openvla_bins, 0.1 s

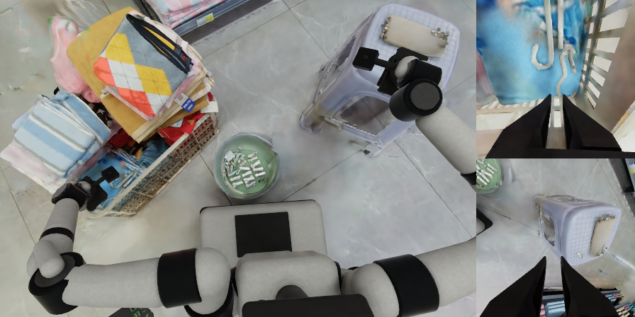R 377 -196 699, 15 -10 98, 39 -91 -15, 23. L -477 135 972, 0 27 96, 70 69 -19, 18. Camera 1249, 0 -22 -98

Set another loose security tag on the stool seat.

128 128 128 128 128 128 67 128 127 123 128 128 128 51
